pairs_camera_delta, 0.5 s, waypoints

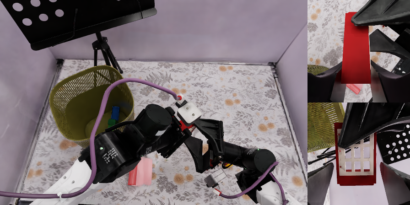R 100 83 601, -96 -28 -8, 24 -61 -76, 86. L 60 93 592, 65 -11 75, 57 72 -39, 33. Camera 873, -1 -48 -87

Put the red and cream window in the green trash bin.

R: position x=+97 y=-61 z=+35 rotation rx=-8.1 ry=+11.6 rz=+19.2 grip=+1 | L: position x=-93 y=-57 z=-44 rotation rx=+8.0 ry=-0.4 rz=-17.8 grip=-33
